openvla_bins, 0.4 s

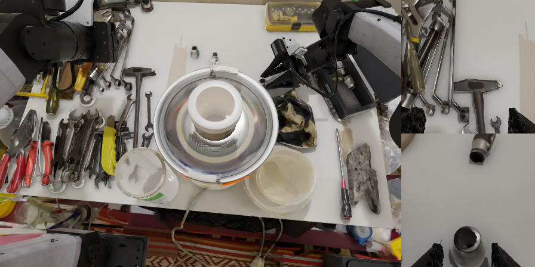R 169 -133 642, -80 37 47, -20 -91 37, 33. L -195 -183 511, 9 -33 94, 99 7 -8, 56. Camera 600, -4 -33 -94

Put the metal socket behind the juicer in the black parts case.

128 128 128 128 127 128 93 128 128 128 128 128 128 153
